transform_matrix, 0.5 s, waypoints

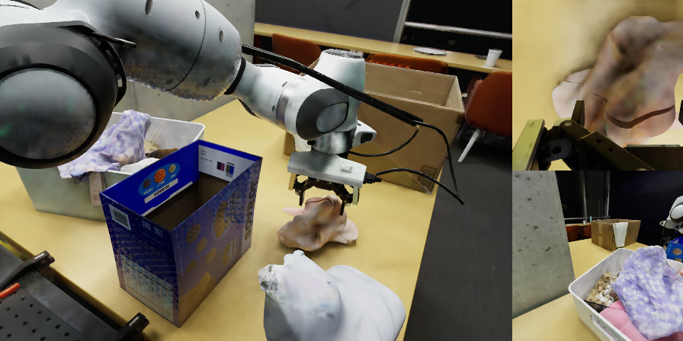R 764 -256 88, 6 -2 -100, -22 98 -3, 88. Camera 167 -445 558, 72 44 -53, 55 -83 5
matrix: -0.974 -0.218 0.064 0.764 -0.219 0.975 -0.020 -0.256 -0.058 -0.033 -0.998 0.088; gripper: 0.088

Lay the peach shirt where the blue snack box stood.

matrix: -0.974 -0.218 0.065 0.763 -0.219 0.976 -0.014 -0.257 -0.060 -0.028 -0.998 0.094
